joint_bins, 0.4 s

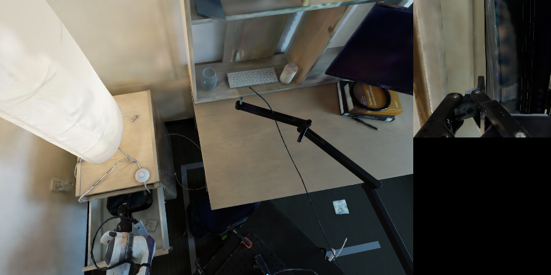R joints 58 84 -37 -86 -70 155 65, 656 178 -113, 72 -48 -51, -41 29 -86, 58. Camera 324 -60 981, 26 -27 -93, -71 -70 0

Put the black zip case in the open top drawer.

113 115 144 122 127 140 113 254
